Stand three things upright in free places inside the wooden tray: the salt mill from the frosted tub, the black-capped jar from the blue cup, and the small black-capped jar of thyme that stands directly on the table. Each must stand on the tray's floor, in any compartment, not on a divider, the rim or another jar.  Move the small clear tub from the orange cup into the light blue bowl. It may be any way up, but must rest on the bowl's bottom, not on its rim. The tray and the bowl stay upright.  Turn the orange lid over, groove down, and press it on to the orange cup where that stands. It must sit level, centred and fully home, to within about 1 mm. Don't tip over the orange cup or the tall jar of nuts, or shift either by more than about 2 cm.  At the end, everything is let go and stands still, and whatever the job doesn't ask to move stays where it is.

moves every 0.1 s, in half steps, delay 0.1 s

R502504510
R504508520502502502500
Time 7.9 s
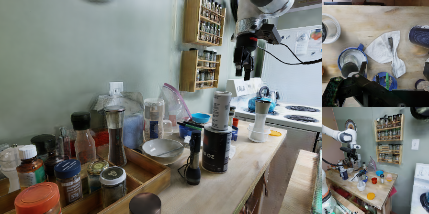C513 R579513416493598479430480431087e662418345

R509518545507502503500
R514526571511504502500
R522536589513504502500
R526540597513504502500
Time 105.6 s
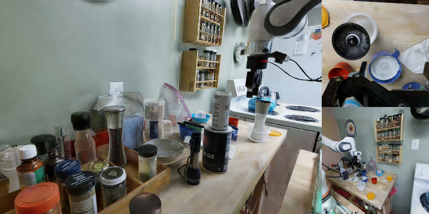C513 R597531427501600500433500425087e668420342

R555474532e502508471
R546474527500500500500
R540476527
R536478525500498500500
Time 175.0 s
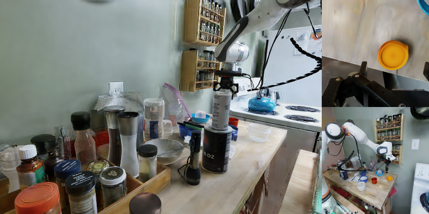C513 R601549514498600498412499547087e620434407

R509494484503504495500
R506494491
R503496495
hold
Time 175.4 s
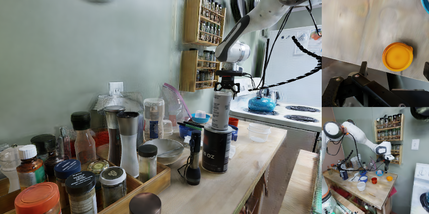C513 R602548512500600499413500548087e621433406

R501502504
R499502506
R499502506
R499502504
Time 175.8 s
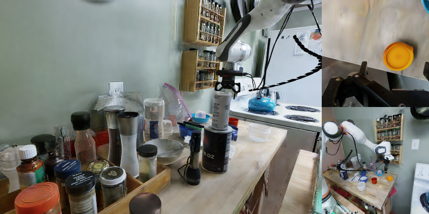C513 R602548512500600500413500549087e621432405

R499502504
R499502504
R499502504
R499502504
R499502504
R499502504
R499502504
R499502504
R499502504
R499502504
R499502504
R499502504
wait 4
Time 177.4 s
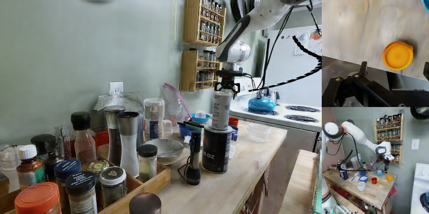C513 R602549512500600500413500549087e621433406

hold
hold
hold
hold
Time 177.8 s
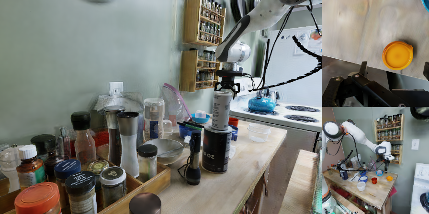C513 R602549513500600500413500549087e621433406

hold
hold
hold
hold
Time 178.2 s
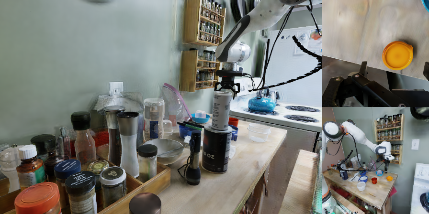C513 R602549513500600500413500549087e621433406

hold
hold
hold
hold
